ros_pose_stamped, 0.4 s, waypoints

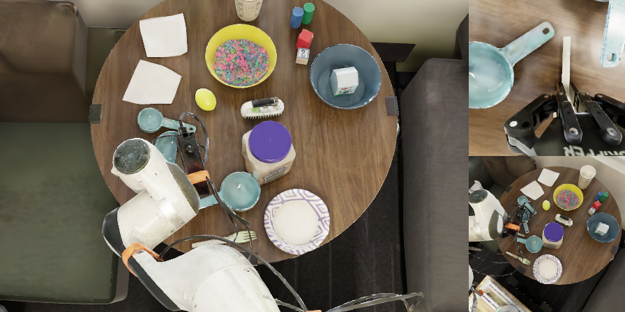R 417 274 14, 2 -9 -100, -95 -31 1, 14. Camera 147 117 1219, 30 1 -95, 4 -100 0
pose: {position: {x: 0.4166, y: 0.2741, z: 0.0136}, orientation: {x: 0.810, y: -0.585, z: 0.035, w: 0.031}}
gripper: {position: 0.0139}

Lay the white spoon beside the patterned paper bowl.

pose: {position: {x: 0.4157, y: 0.2601, z: 0.1365}, orientation: {x: 0.746, y: -0.665, z: 0.031, w: 0.026}}
gripper: {position: 0.0000}
